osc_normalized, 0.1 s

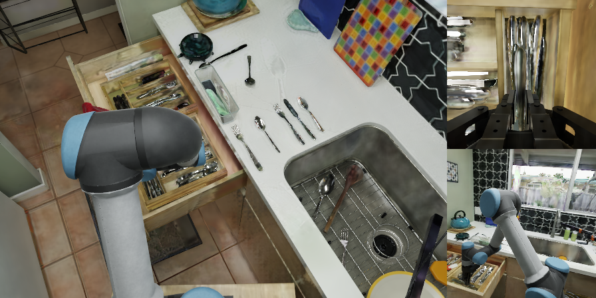R 518 215 -123, -3 7 -100, -43 90 7, 11. Camera -91 -41 1058, 51 -1 -86, -2 -100 0

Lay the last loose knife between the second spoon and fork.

[0.012, -0.025, 0.002, -0.008, -0.005, -0.004, 1.00]
